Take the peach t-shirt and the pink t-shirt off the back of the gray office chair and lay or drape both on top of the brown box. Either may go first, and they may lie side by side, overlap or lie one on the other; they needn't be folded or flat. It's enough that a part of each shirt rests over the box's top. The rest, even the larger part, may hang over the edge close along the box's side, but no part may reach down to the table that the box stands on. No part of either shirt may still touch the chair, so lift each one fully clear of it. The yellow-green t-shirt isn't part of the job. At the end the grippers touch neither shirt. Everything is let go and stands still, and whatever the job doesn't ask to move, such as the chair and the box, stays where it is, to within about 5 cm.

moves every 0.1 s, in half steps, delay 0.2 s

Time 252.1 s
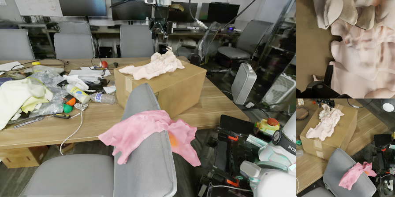C535 R516549464497600500564502423087e591473369

R507500306500528491500
R511506309503530494500
R513506312504530495500
R513502317507530496500
R512500320508532498500
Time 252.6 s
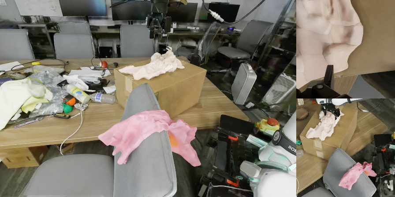C535 R511541428499600497552498415087e601461351

R511498322508532498500
R510498323508532498500
R507498327510532497500
R503498332510532497500
R502496334511532499500
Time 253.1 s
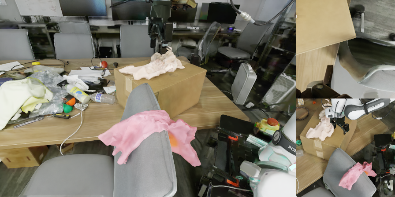C535 R511542395500600496539496408087e614455338

R499500336509530500500
R497504337509528500500
R493512339507524501500
R490520341505522502500
R488526358504516503500
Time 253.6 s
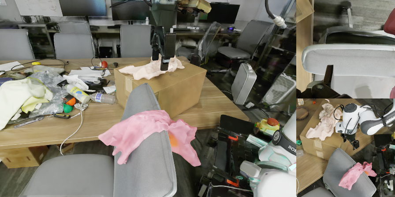C535 R510543357501600498524498403087e624453329

R489528376501512502500
R488522408501510502500
R487516432501510502500
R488506461501510502500
R487500480501508502500
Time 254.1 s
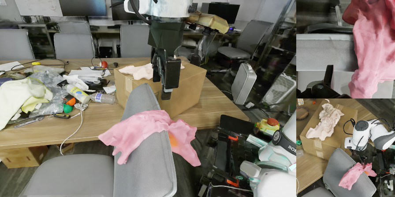C535 R510548331501600500519499402087e627453325

R487496493501508502500
R486494496501508502500
R486494496501506502500
R486494496501506502500
R489496497
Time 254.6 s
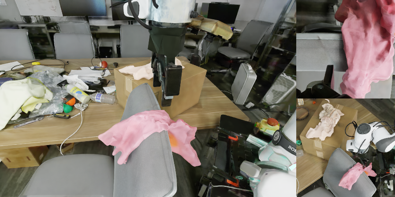C535 R510549328501600500518500402087e627454325

R490496499
R491496500
R492496502
R495498503
hold
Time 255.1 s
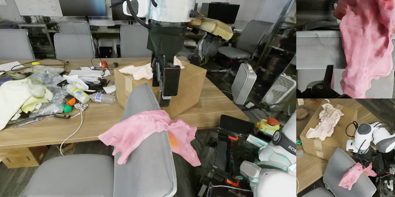C535 R509549327500600500516500401087e627454324

hold
hold
hold
hold
hold
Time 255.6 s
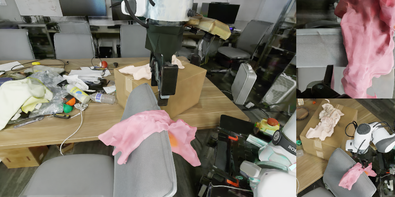C535 R508549327500600500515500401087e626454325

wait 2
R502516499499502498500
R500532496
R498556492500506500500
R497574490500508500500
R496582493501508502500
R497582499501506502500
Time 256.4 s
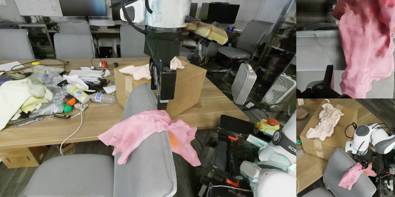C535 R508553326501600499514499401087e624454325

R497570504
R498560505
R498542505505502504500
R499530507505500504500
R501518506505500504460
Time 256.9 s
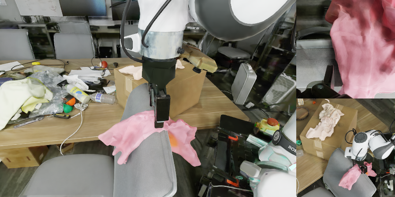C535 R508564325503600498512498401087e618454326

R499512507505500504460
R499508507506500506460
R499508507504500507460
R500508504503502505460
R501508506503502505460
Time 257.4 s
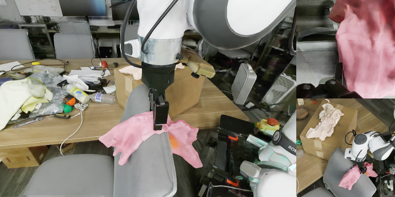C535 R508567325503600498512498401070e617454327

R503506505505502504460
R503502505
R504500503
R504500503
R504500503
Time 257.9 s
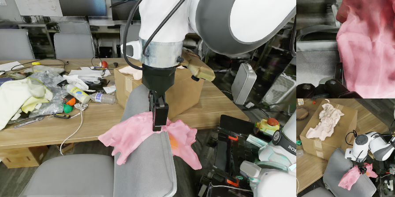C535 R507568326501600500511500401070e617454327

R504500503
R504500503
R504500503
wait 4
R503484501
R503470501
R503440501
R503414501
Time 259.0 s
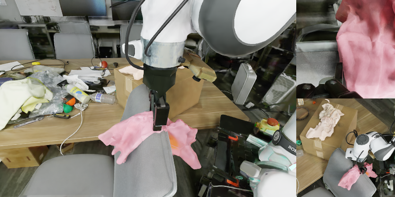C535 R507568326500600501511501401070e618454326

R499376498
R495352496
R492330493
R491320491493496499490
R492318493493496499490
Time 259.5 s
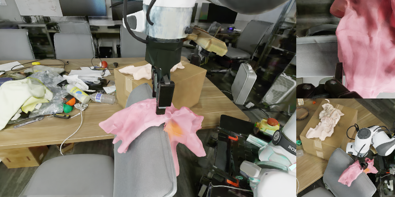C535 R509552327500600503510503401070e625454325

R492318498493496499490
R495332523492494498490
R499344551492492498490
R502384579492492498490
R505416596492492498490
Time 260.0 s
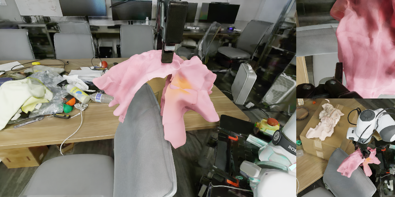C535 R510520330500600504508504400070e631454323

R504452587494492497490
R504472573494490497490
R497484540496490497490
R492488514496490497490
R487490498496490497490
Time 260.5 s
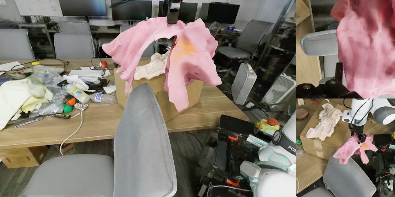C535 R513508347500600502507502400070e631454325

R487490493496490497490
R487490493496490497490
R487490493496490497490
R487490493497492499490
R487494493
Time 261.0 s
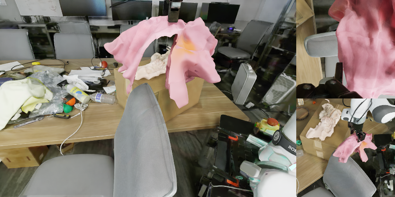C535 R513508349500600502509502400070e630454325

R492496493
R496498493
R500500496
hold
hold
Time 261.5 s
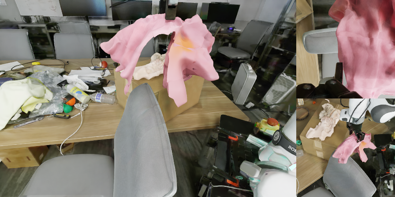C535 R511507348501600501512501401070e628453326

hold
hold
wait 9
R506502524500498500490
R510502547500494500490
R516504578500488500490
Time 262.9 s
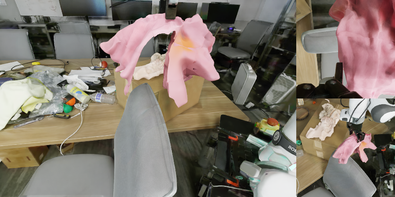C535 R511507348500600500512500401070e628453326

R518504600500484500490
R520504619502478499490
R521506630502474499490
R522506648504468500490
R521508662506464499490
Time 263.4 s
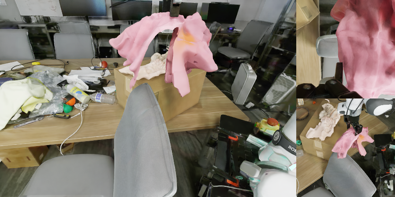C535 R515507363500600498520498402070e629453328

R516508674506460499490
R510506680506458499490
R506506684508458498490
R504504685508458498490
R505506687510460497490
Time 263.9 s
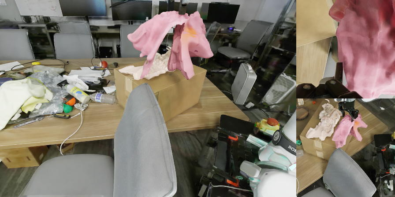C535 R523508388499600496539497408070e627453332

R505508687509462495490
R503528683509470495490
R502548677507478496490
R498586654505486497490
R492614630504492498490
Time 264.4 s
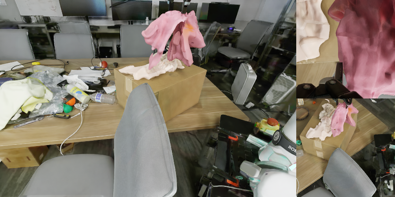C535 R529511422499600498560499420070e617455342

R484642591504494498490
R483658560
R482664530
R484662513
R488648507
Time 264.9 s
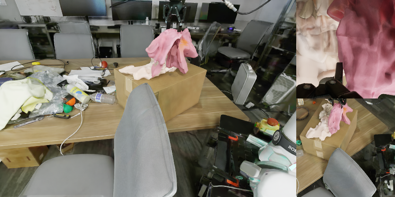C535 R531530442500600499562499422070e608458350

R490636503
R492622502
R490610503
R489592506
R489580506
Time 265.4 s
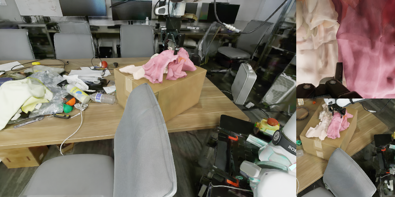C535 R531558443501600499563499422070e603461353

R488562507
R488550507
R485534506
R485522506
R485514506
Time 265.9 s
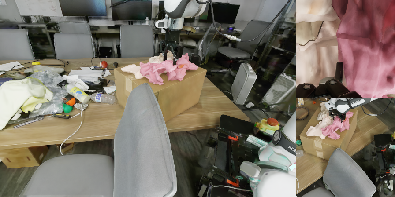C535 R531571442501600499562498422070e600462355

R485510506
R485510506
R487510505
R490510503
R495506503
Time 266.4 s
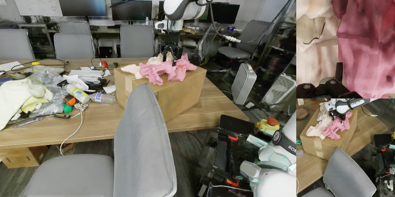C535 R530573443500600500563499422070e600463356

R496502502
hold
R499496503
R499496503
R498496501
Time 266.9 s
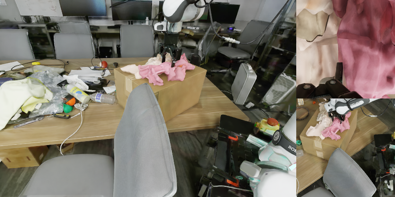C535 R529574443500600500564500423069e599463356

hold
hold
hold
R502500499499500498518
R502500499499500498518
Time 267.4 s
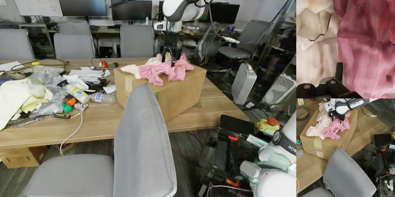C535 R529574443500600500564500423069e599463356

R502500499499500498518
R502500499499500498512
hold
hold
hold
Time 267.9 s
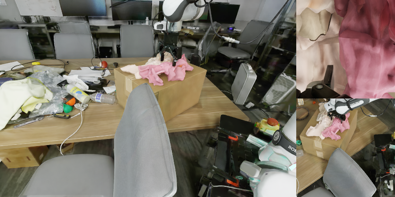C535 R529574443500600500564500423087e599463356

hold
hold
hold
hold
hold
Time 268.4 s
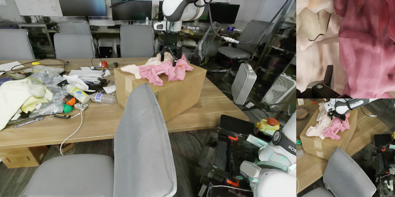C535 R529574443500600500564500423087e599463356

R500484500
R500468500
R500440500
R502416499
R505392497
R510378497
R512380498
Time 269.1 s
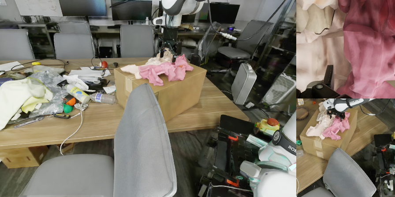C535 R528567444500600499564499423087e600463356

R514388497
R515412498
R513432499
R513460502503504496500
R513480502503506496500
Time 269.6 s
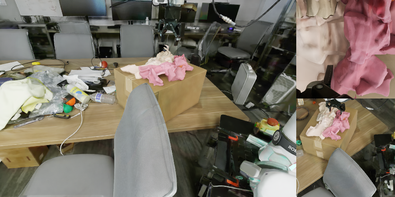C535 R528546443499600498565500424087e604460353

R513492502503506496500
R513496502503506496500
R511498503503504496500
R511496503503504496500
R508496502
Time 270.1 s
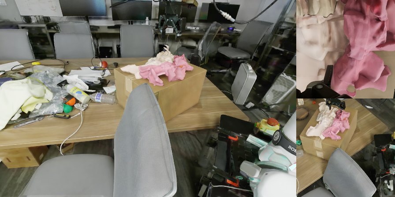C535 R528543443499600498565499424087e605460353

R507496501
R504496498
R504498498
hold
hold
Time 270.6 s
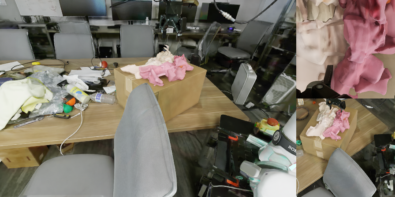C535 R529543444501600499564499423087e605460352

hold
hold
hold
hold
hold
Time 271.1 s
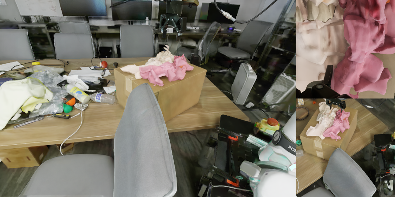C535 R529542444501600499564499423087e605460352

hold
hold
hold
hold
hold
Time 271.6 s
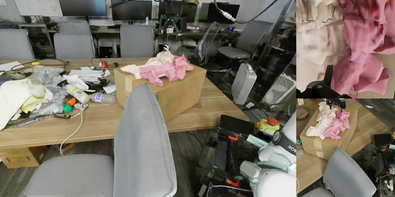C535 R529542443501600499564499423087e605460352

hold
hold
hold
hold
hold
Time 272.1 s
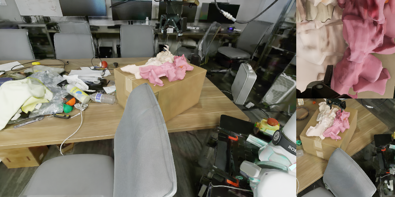C535 R530542443501600499564499423087e605460352

done
